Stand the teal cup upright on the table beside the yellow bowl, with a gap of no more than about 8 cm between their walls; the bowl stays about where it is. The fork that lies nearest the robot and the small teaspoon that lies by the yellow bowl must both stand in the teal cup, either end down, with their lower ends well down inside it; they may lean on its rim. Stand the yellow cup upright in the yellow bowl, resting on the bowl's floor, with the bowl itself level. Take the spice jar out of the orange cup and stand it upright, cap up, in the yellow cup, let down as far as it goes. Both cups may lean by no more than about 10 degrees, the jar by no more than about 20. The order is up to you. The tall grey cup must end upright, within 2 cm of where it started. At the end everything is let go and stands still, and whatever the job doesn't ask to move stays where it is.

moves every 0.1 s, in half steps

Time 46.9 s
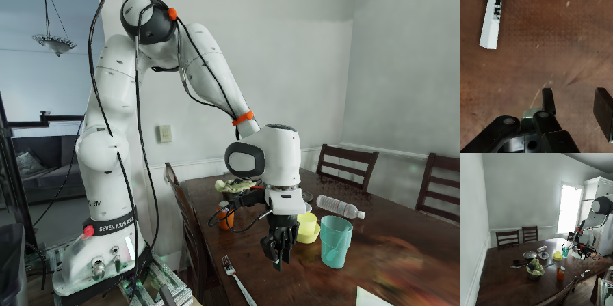C512 R528600350501600496574502567035e452453386

R448526474525516516500
R448530474525518516500
R454532476523516516500
R460534477521514514500
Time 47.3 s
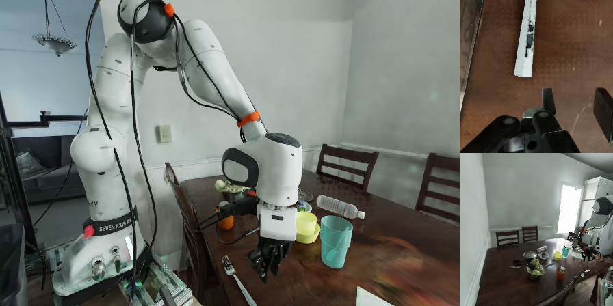C512 R519604345494600507581501559035e454454382

R472532482519512512500
R481530488519508510500
R491526489517506509500
R497522490515504507500
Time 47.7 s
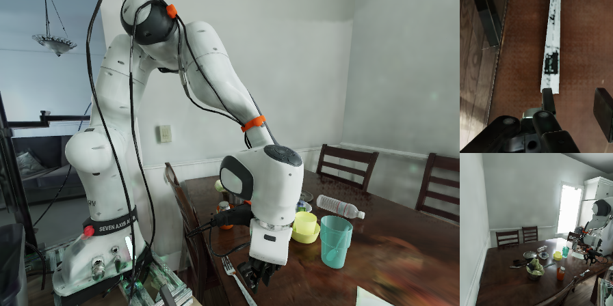C512 R513608343489598514585501553035e457456380

R501516492512502505500
R503514494510502503500
R506516496510502503500
R506516498512502503500
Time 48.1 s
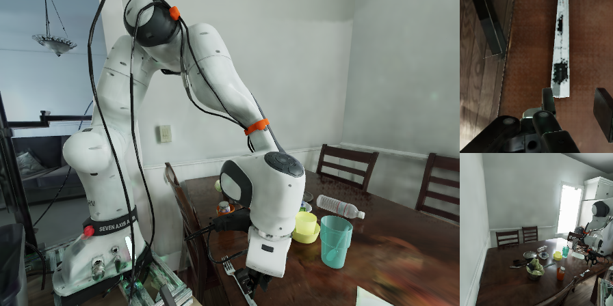C512 R512610342488598517586502550035e460457379

R506518496512502503500
R508514495510500503500
R510510497508500501500
R512506501508498501500
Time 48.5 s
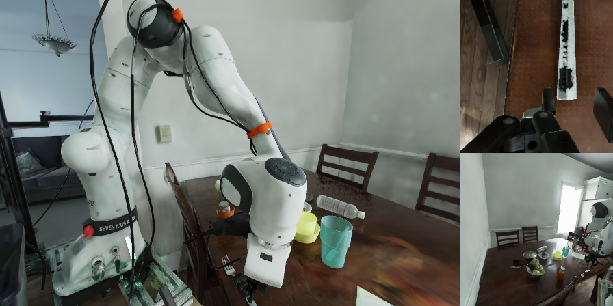C512 R511612341487597519587502549035e461458378

R514502503506498500500
R514502503506496500500
R512500501506496500500
R510502499506498500500
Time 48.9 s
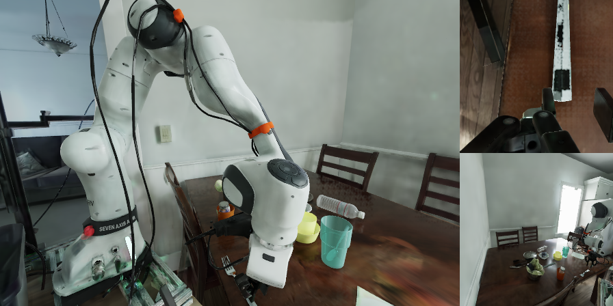C512 R512612342487597521587501549035e462459378

R506502498
R504502498
hold
hold
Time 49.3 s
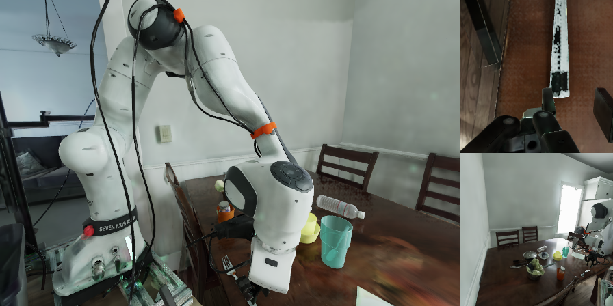C512 R513613341487597522587500550035e463459377

hold
hold
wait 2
R491508509
R482516520
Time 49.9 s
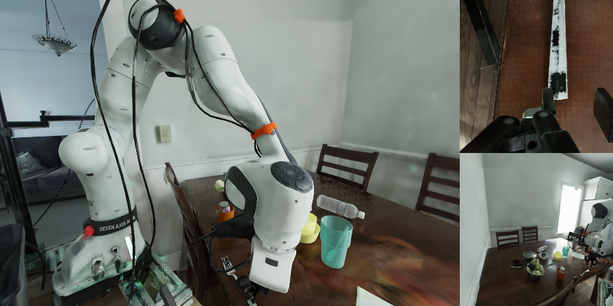C512 R513613342487596523587500549035e463460377

R478528524
R476534522
R477536514
R482530503
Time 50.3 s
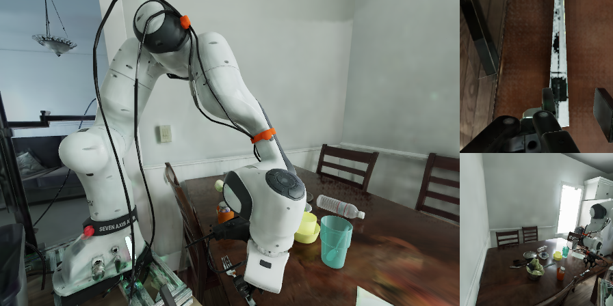C512 R510617346487596525587500549035e465461378

R486524497
R491520493
R493518491
R495516490
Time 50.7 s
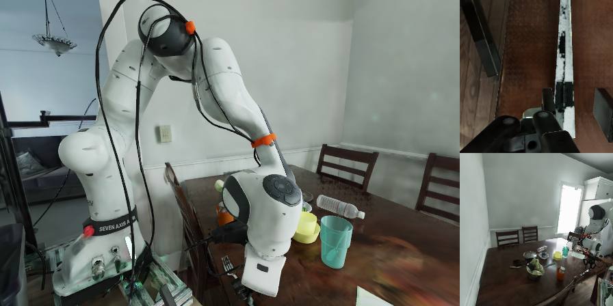C512 R509620347486596524587500549035e466463378

R497516490
R497514490
R499514490
R501516490
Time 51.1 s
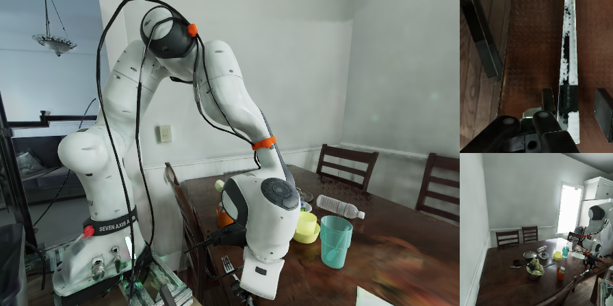C512 R508622347486596524587500549035e467463378

R501512488
R503510488
R503506488
R505504488
